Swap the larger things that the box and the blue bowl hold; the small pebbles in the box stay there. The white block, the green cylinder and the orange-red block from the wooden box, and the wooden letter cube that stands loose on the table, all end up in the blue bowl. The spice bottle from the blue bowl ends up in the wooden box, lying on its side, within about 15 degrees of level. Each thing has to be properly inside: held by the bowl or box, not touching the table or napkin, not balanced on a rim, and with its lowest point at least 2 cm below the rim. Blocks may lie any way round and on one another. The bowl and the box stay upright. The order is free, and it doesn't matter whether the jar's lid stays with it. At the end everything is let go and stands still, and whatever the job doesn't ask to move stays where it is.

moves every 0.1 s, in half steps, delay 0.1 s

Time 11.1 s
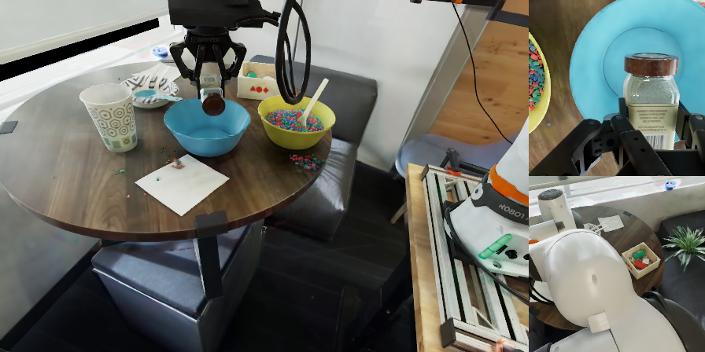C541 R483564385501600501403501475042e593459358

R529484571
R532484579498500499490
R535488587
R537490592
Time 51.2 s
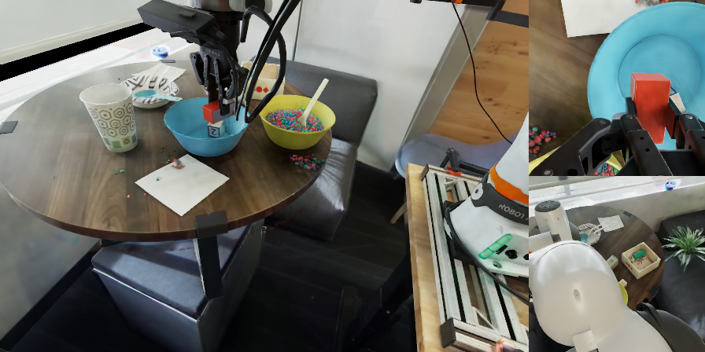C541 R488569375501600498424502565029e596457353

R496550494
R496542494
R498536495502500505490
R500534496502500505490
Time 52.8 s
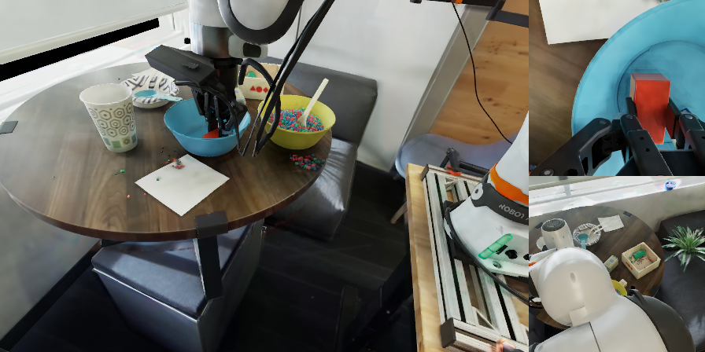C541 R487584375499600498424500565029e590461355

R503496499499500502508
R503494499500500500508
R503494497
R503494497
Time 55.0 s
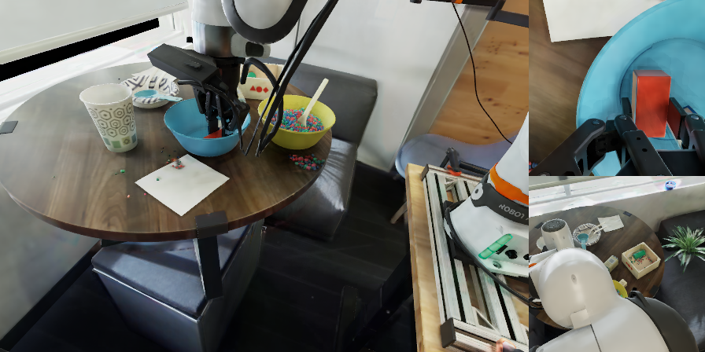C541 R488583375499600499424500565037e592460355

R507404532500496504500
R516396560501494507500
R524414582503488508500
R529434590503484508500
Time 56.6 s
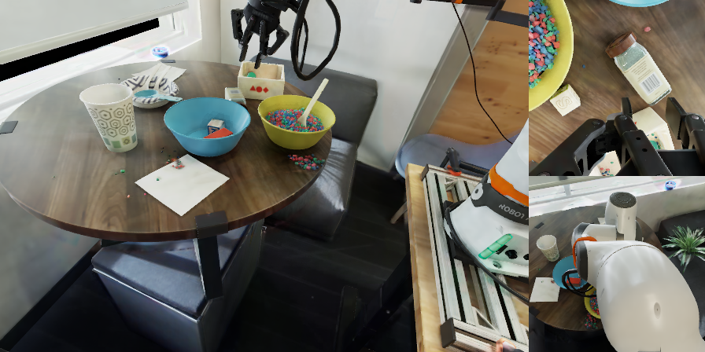C541 R501558422479598504409479536037e609453359

R523502592509470524500
R523506594510474522500
R521510598510476520500
R517516601511478518500
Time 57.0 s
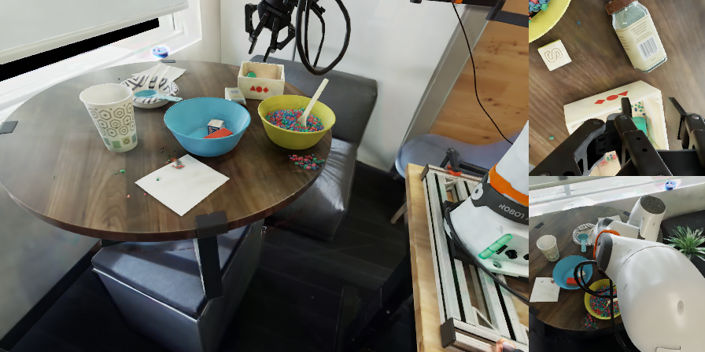C541 R506558435469595503408469524037e610453361

R514518603510480516500
R510518606511482514500
R505516604509486513500
R499514588508488510500
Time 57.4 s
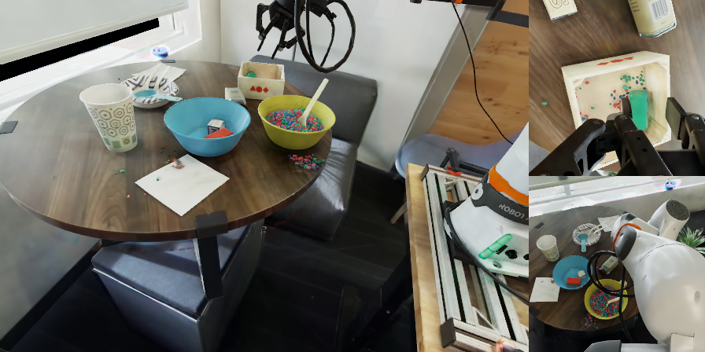C541 R511560448463593502408464515037e609454365

R492522574507490510500
R487526558506492507500
R484530550504494506500
R484528543504494506500
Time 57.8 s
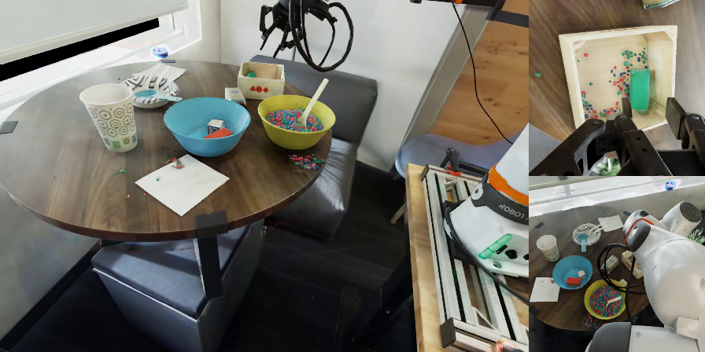C541 R512562456461592503409461511037e606457369

R485524542504494506500
R487518538506496507500
R486518531505496504500
R484518526505498504500
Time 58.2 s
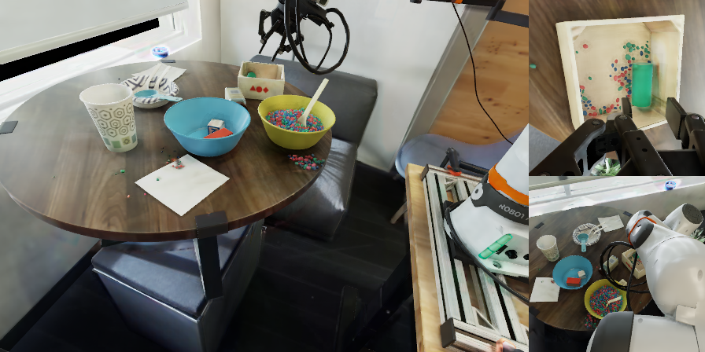C541 R511565459460592502409460509037e604458372

R481520522505498504500
R481520522506498505500
R483516523506498505500
R485512522506498505500
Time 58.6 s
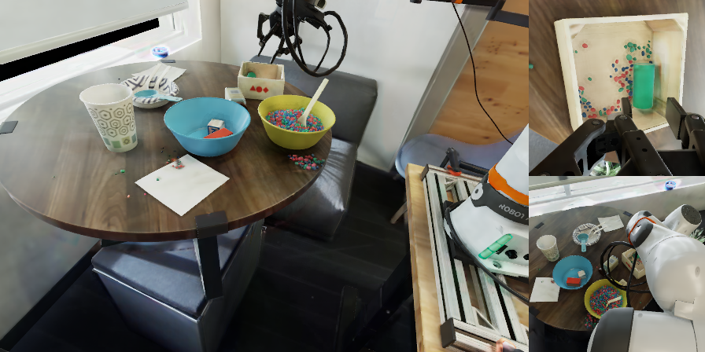C541 R510567459461592501408461509037e603459373

R487508523506498507500
R487504523506500507500
R489504524506500505500
R489504524506500505500
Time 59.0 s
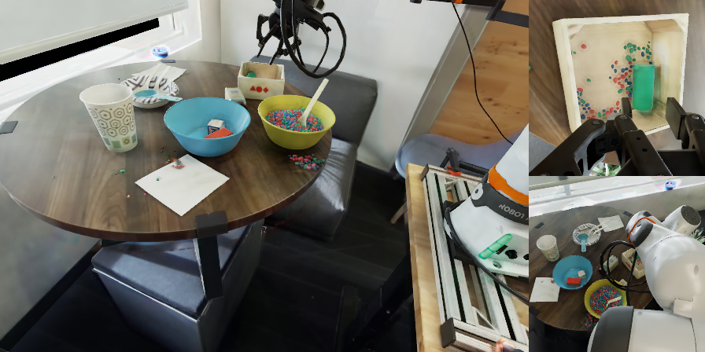C541 R510568459460592501409460509037e602460374

R492506518505498504500
R494506513
R498504508
R500500504
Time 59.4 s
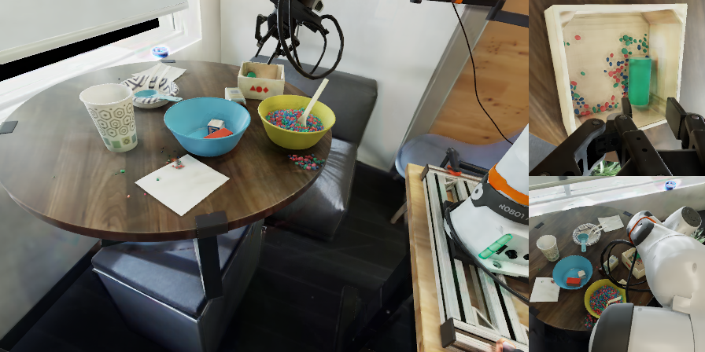C541 R509568461458591503409458508037e602461375

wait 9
R499506497
R495512497
R484532501
R472552503
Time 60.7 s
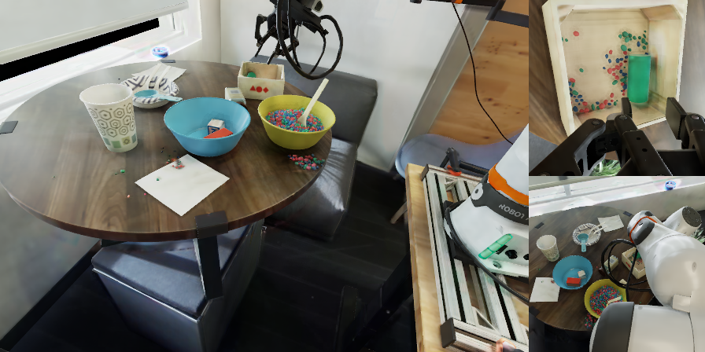C541 R508569462458591503410458507037e601461375

R464564506
R458564509
R459556512
R464544512
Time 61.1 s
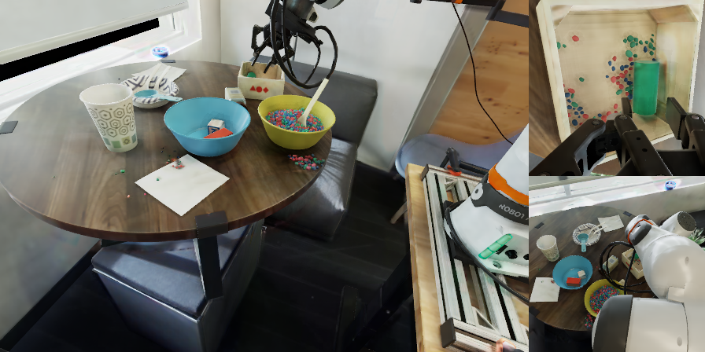C541 R506576462459591502409459508037e598464378

R468534512
R473522510
R479514508
R482508505
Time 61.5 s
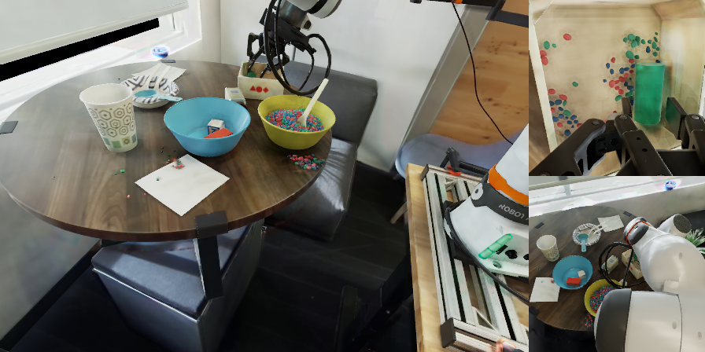C541 R503581463459591502409459508037e595467380

R485506504
R486506502
R488506501
R493506501
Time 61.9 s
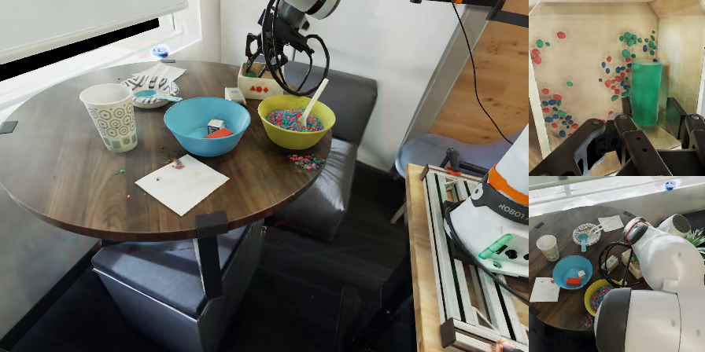C541 R502581463458591503409458507037e594467381

R497506503
hold
hold
R500506500
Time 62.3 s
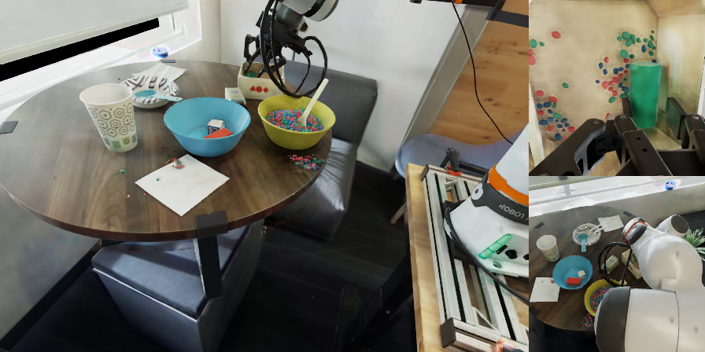C541 R501582463458591503409458507037e593468381

R500510500
R500512500
R498516499
R498518499
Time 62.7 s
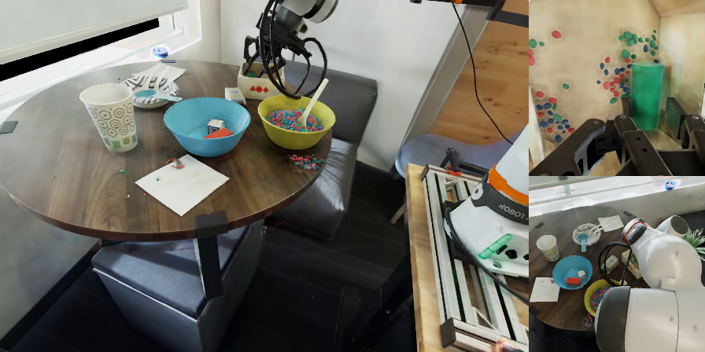C541 R501583463458591503409458507037e593469381

R498514499
R498510499
R500504500
R500504500
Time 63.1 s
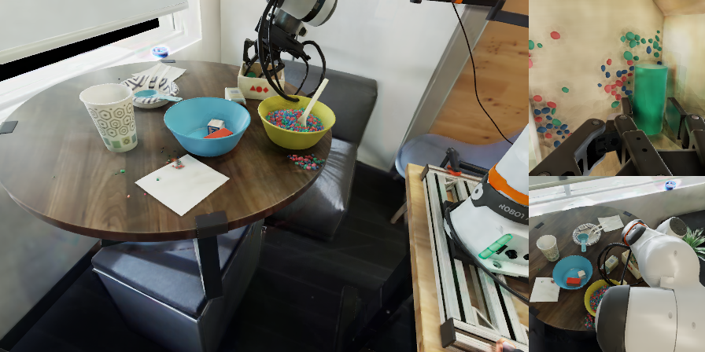C541 R501585463458591503410458507037e592470382

R503504499
R503504499
R503504499
R503504499
R503504499
R503504499
R503504499
R503504499
R503504499
R503504499
R503504499499500497463
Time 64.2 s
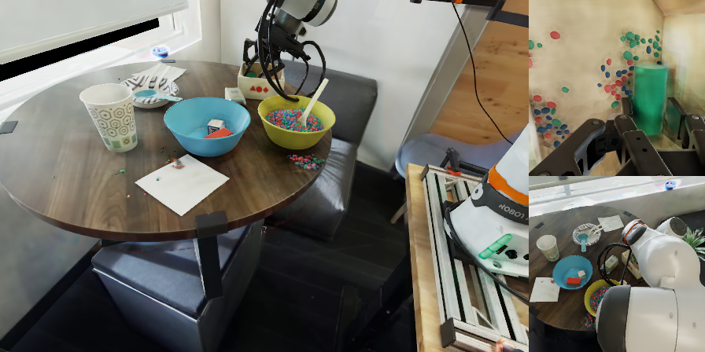C541 R501585463458591503410458507037e592470382

R501504498499500497463
R501504498499500497466
R504504495499500497473
R504504495499500497473
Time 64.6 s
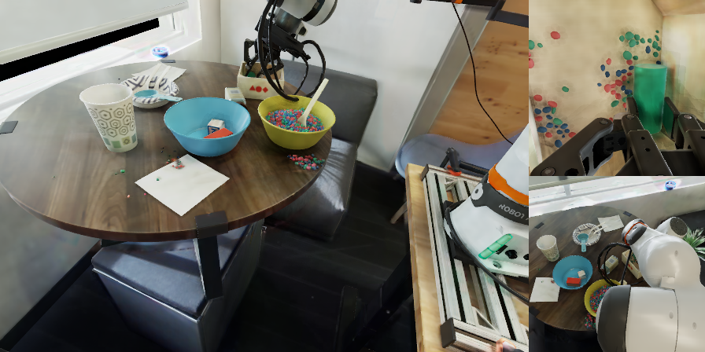C541 R501585464458591503410458507028e592470382

R504504495499500497473
R504504495
R504504495
R504504495
R504504495
R506494496
R509484495
R513460495
R516438494
R520408494
R523384493
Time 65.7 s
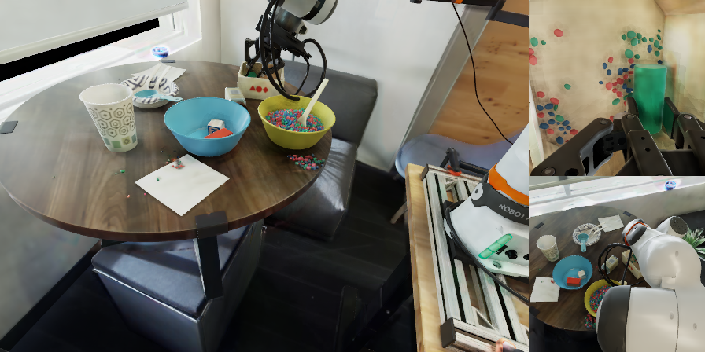C541 R501584464459591503409459506028e593469382

R520386490
R517400488
R514430484
R511454485
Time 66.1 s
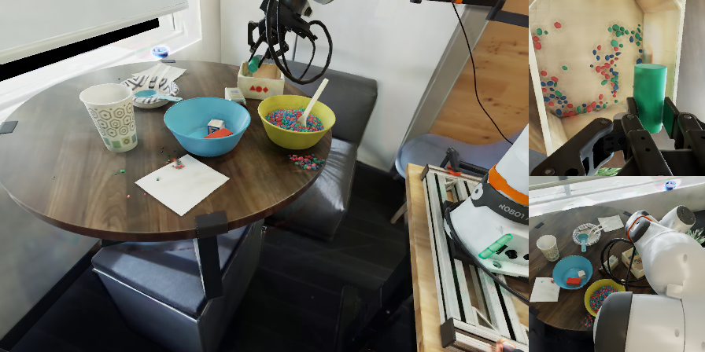C541 R503572465458591503409458506028e597465379

R511468485
R510472487
R510470489
R507468490
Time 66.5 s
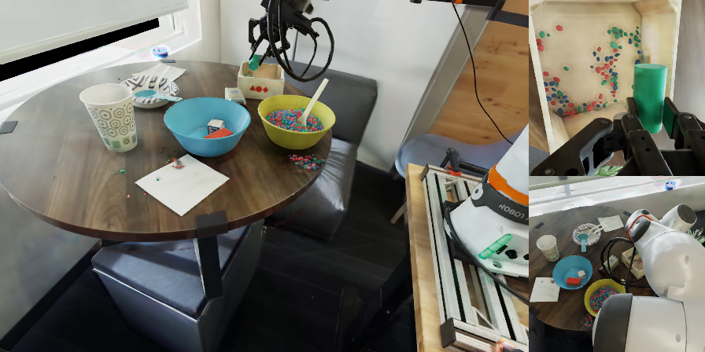C541 R503571464459591503409459506028e598464378

R507470490
R506476492
R505488494
R503498497
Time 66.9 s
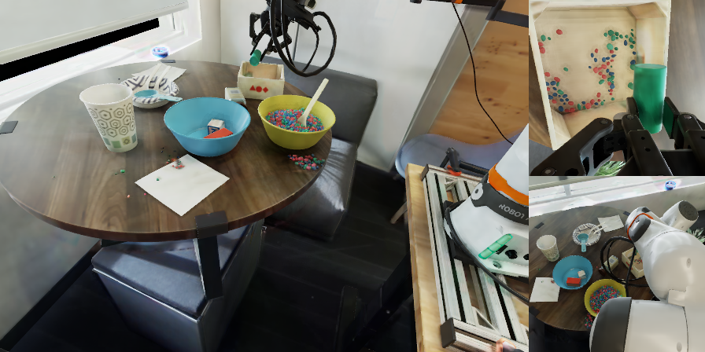C541 R504567463459591503409459507028e599462376

R500506500
R497508501
R497506503
R496504505
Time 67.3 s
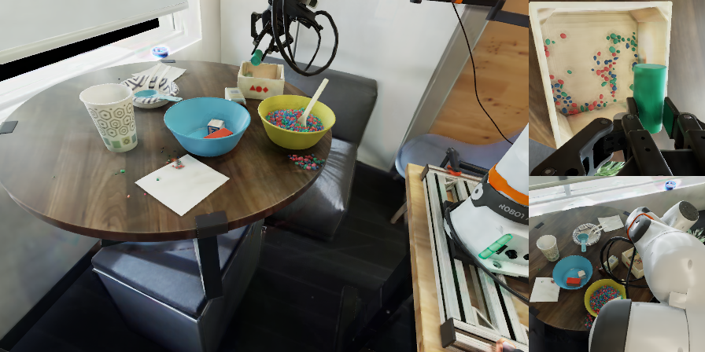C541 R505567462459591502409459508028e600462376

R495502506
R495502506
R495502506
R495502506
R495502506
R493498497
R488494488
R478486461501498498490
R471478438500498496490
R475476444
